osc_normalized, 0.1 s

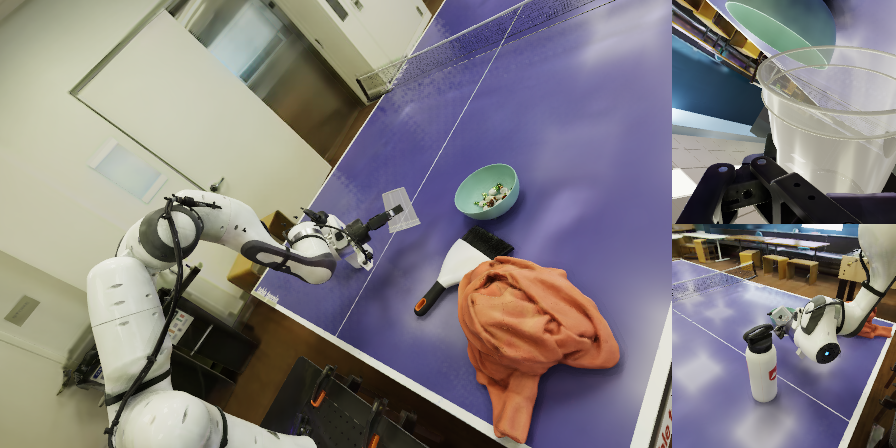R 691 84 151, 81 -54 -24, 37 78 -51, 77. Camera 249 -692 718, 30 84 -45, 50 -54 -68

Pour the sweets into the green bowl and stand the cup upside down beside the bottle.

[-0.073, 0.053, -0.015, 0.010, -0.008, 0.007, 0.17]
